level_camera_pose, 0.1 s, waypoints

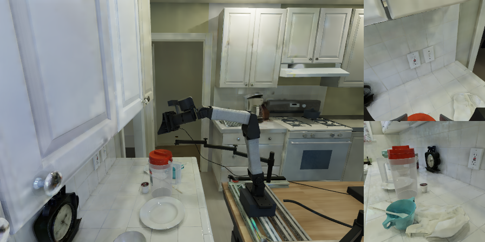R -103 311 931, -89 32 33, 39 14 91, 52. Camera 871, 0 26 97, 100 0 0
R474578483411532533539514591052

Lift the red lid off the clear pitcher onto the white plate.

R479581481417541538545509589052
